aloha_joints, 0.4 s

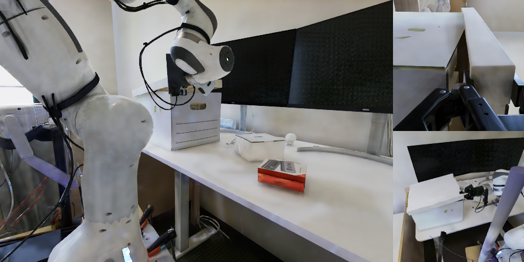R joints 11 -36 4 -156 93 105 -28, 322 331 304, 0 99 -13, 0 13 99, 38. Camera -60 -428 253, 54 82 -19, 83 -55 0
[0.191, -0.636, 0.074, -2.717, 1.618, 1.830, -0.483, 0.44]

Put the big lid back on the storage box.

[0.172, -0.628, 0.062, -2.707, 1.579, 1.793, -0.455, 0.23]
